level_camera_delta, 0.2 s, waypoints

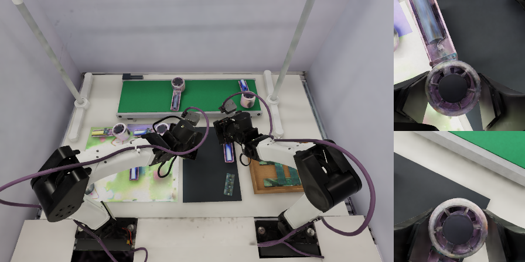R 128 794 488, -34 56 75, 89 -7 45, 59. L -25 767 392, 30 75 60, 92 -7 -38, 59. Camera 851, 1 86 52, 100 -2 0

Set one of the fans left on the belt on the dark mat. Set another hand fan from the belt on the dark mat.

R498509495504501502459 L515515499503496499460
